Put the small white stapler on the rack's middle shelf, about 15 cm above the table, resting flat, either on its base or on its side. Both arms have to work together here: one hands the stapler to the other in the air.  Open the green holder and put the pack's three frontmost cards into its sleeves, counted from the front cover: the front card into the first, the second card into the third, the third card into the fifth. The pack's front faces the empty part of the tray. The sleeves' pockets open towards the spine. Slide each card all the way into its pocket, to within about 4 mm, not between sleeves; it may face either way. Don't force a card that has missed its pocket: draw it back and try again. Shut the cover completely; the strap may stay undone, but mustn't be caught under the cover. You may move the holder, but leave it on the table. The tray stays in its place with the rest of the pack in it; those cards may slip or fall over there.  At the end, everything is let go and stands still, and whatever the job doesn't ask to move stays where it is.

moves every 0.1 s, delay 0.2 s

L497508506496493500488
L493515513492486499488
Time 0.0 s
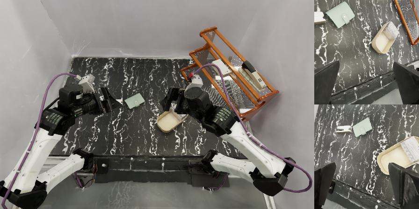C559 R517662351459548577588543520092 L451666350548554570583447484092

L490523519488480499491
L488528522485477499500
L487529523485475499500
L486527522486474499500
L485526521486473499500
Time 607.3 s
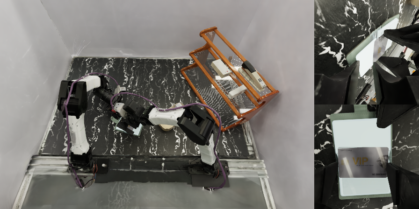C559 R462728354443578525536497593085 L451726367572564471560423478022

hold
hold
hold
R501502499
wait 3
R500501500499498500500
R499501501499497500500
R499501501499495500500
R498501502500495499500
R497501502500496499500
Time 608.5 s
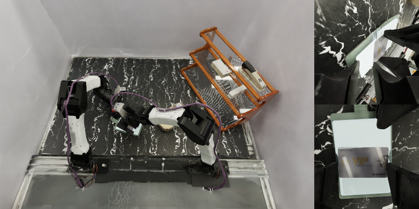C559 R462727354442578523535498594085 L451726366571564471560423478022

R495501502500497499500
R494501503
R493502503
R492502503
R492503503
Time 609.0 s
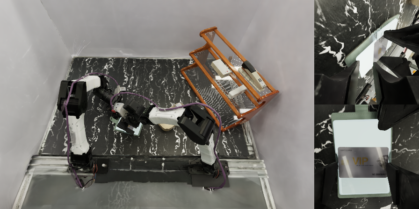C559 R462727354441578522532497595085 L451726366571564471560423478022

R493502503
R494502502
R495502501
R496502501
R496502501
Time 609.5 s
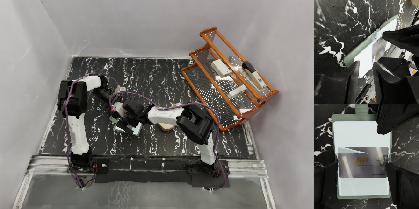C559 R461727354441578522532497595085 L451726366571564471560423478022

R496502501
R497502501
R498502500
hold
hold
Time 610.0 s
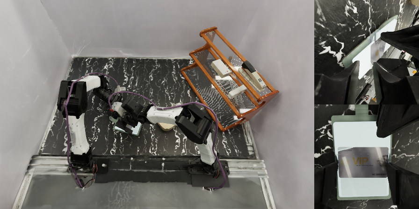C559 R460727355441578522532498595085 L451726366571564471560423478022

hold
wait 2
R500501500499499499500 L497499499
R500502500 L494499498
R499502500499499498500 L492499498
R499502500499499497500 L490499497
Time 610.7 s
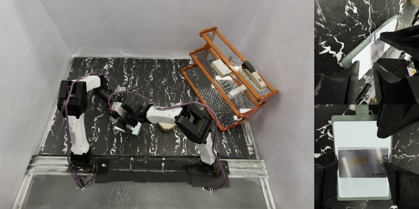C559 R459728355442579521531498595085 L451726366571564471560423478022

R499502500499499497500 L490501497
R499502501499499497500 L492503496
L495504496
L497505497
L497505498
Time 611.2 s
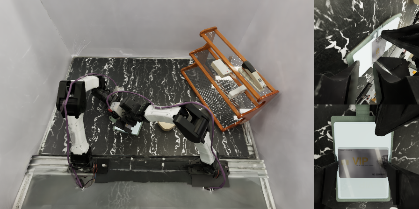C559 R459729355444581519530498596085 L449727366571564471560423479022

L497506499
L497507500
L497507501
L497508501
L497509500
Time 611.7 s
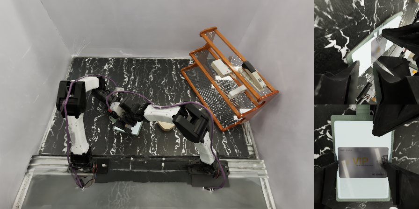C559 R459729355444581519529498596085 L449727365571564471560423479022

L497509500
L497508500
L497507501
L497507500
L497507500
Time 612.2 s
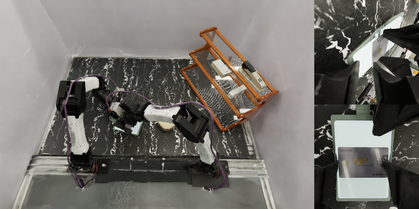C559 R459729355444581519529498596085 L449728365571564471560423478022

L497507500
L498506500
L499505499
L500505499
L500505499
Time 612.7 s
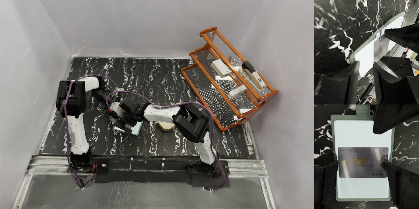C559 R459729355444581519529498596085 L448728366572564472560423478022

L499505499
L499504499
L499504499
L499504499
L499504499
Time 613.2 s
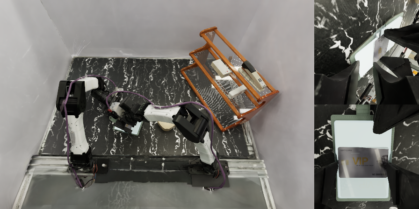C559 R459729355444581519529498596085 L448728366573562472559422479022

L499504499
L499504499
L498504500
R499500500 L498504500
R498500500 L499504500
R497500500 L499504500
R497500501 L499504500
R497500502 L499504500
R497500502 L499504500
R497500502 L499504500
R497500501 L499504500
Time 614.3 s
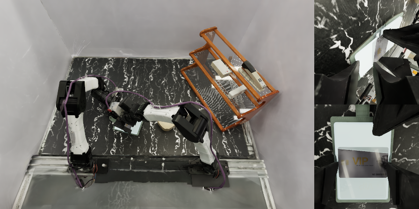C559 R458729355444581519529498596085 L448728366573562472559422479022

R498500501 L499504500
L499504500
L499504500
L499504500
L499504500
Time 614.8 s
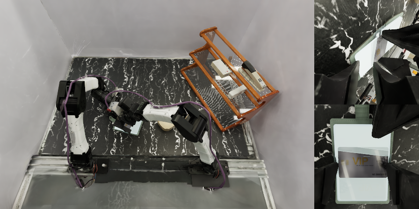C559 R457729356445581518529498596085 L448728366573562472559422479022

L499504500
L499504500
L499504500
L499504500
L499504500
L499504500
L499504500
L499504500
R498500501 L499504500
R497500501 L499504500
R497500501 L499504500
R496500501 L499504500
R496500501 L499504500
R496500501 L499504500
R497500501 L499504500
L499504500
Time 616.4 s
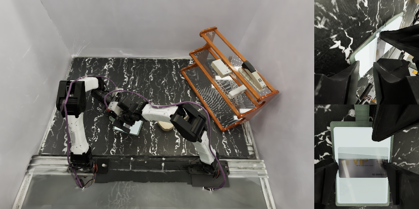C559 R456729356444581518529498596085 L448728366573562472559422479022

L499504500
L499504500
L499504500
L499504500
L499504500
L499504500
L499504500
L499504500
L499504500
L499504500
L499504500
R500499499500500500514 L499504500
R500499499500500500507 L499504500
R502497499501500501506 L499504500
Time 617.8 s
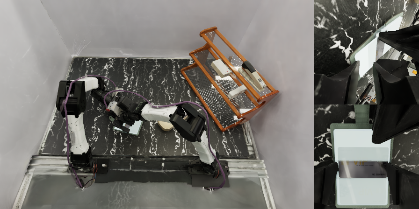C559 R456729356444581518529499596088 L448728366573562472559422479022

R504495499 L499504500
R506494498501500503500 L499504500
R510492497502500505500 L499504500
R513491496502500507500 L499504500
R514488497503500509500 L499504500
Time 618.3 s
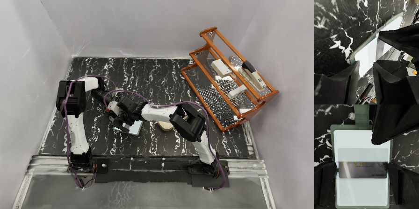C559 R456730356443580519529498596091 L448728366573562472559422479022

R512487498503500509500 L499504500
R510487499503500510500 L499504500
R509487500502500510500 L499504500
R510487500502500510500 L499504500
R508488501501500508500 L499504500
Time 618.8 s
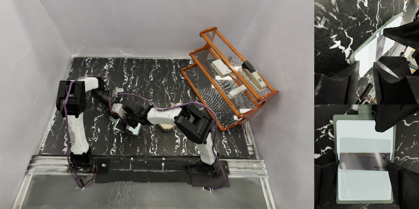C559 R459729354438575521529497596091 L448728366573562472559422479022

R507490501501500506500 L499504500
R505491501500500504500 L499504500
R505492500500500503500 L499504500
R506492500 L499504500
R506493500 L499504500
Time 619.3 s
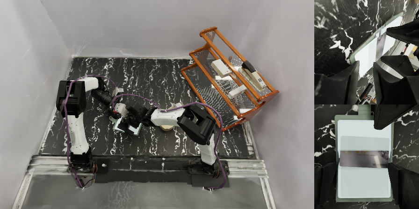C559 R460728354434572522530497595091 L448728366573562472559422479022

R505493501 L499504500
R503494501 L499504500
R501498501 L499504500
R501501499 L499504500
R501503498 L499504500
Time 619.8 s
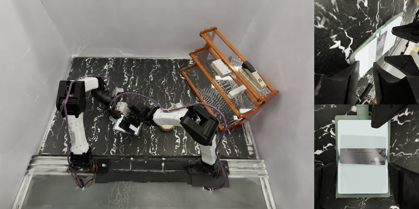C559 R461725355432570523530498595091 L448728366573562472559422479022

R501503499 L499504500
R501503499 L499504500
R500502499 L499504500
R500502499 L499504500
L499504500
L499504500
L499504500
R502502499501500502460 L499504500
R504502499502500505460 L499504500
R506502498502500507460 L499504500
R504495499503500510487 L499504500
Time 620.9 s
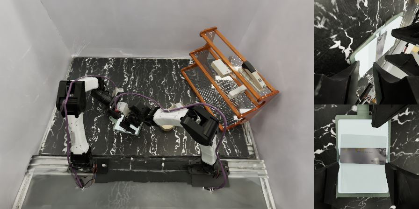C559 R462727353431569523530498595051 L448728366573562472559422479022

R505497501503500509491 L499504500
R504498503502501508500 L499504500
R502499504502501505500 L499504500
R501501504 L499504500
R500502504 L499504500
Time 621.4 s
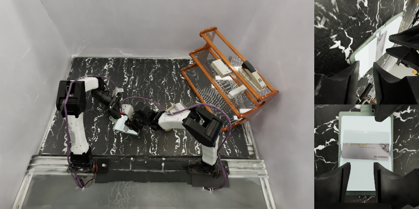C559 R463727353425562524529498596040 L448728366573562472559422479022

R500503503 L499504500
R501503503 L499504500
R501503503 L499504500
R501503503 L499504500
R501503503 L499504500
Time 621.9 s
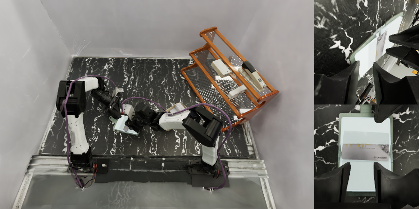C559 R463726353425561524529498596040 L448728366573562472559422479022

R501503503 L499504500
R501503503 L499504500
R501503503 L499504500
R501503503 L499504500
R501503502 L499504500
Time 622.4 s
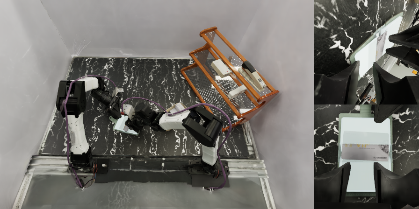C559 R463726353424560524529498596040 L448728366573562472559422479022

R501504501 L499504500
R501504500 L499504500
R500504500 L499504500
R500503500 L499504500
R501502499 L499504500
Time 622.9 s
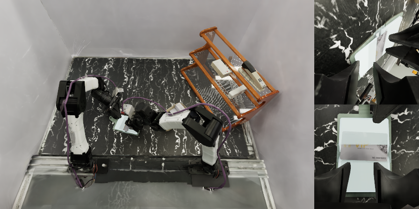C559 R463727353424560525530498596040 L448728366573562472559422479022

R501502499 L499504500
R501502499 L499504500
R501502499 L499504500
R501502499 L499504500
R501502499 L499504500
R501502499 L499504500
R501502499 L499504500
R501502499 L499504500
R501503499 L499504500
R501503500 L499504500
R501504500 L499504500
R500504500 L499504500
R499504500 L499504500
R498505501 L499504500
R497505501 L499504500
R497505501 L499504500
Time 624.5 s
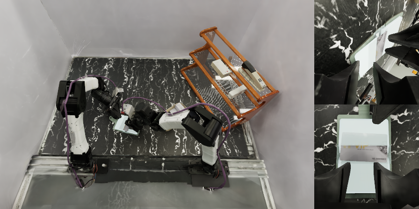C559 R463727354424560525530498595040 L448728366573562472559422479022

R497505500 L499504500
R497505500 L499504500
R497505500 L499504500
R497505500 L499504500
R498505500 L499504500
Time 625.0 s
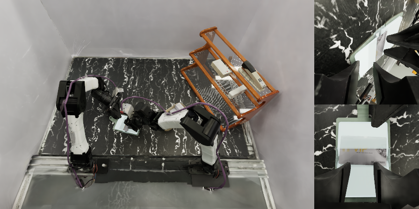C559 R461727355424559525530498595040 L448728366573562472559422479022

R498504499 L499504500
R497504500 L499504500
R497504500 L499504500
R496504500 L499504500
R496504500 L499504500
